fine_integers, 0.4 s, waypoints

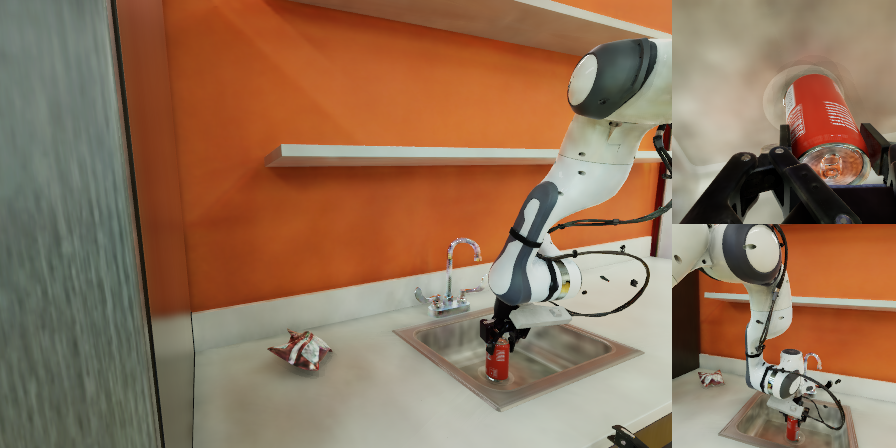R 550 -246 87, 23 -4 -97, 19 98 1, 57. Camera -44 462 547, 92 -38 -13, -38 -92 -3
55020,-24555,8700,2826,28949,-195,5694

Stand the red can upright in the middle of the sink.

55712,-24787,7989,3193,28749,-374,1663
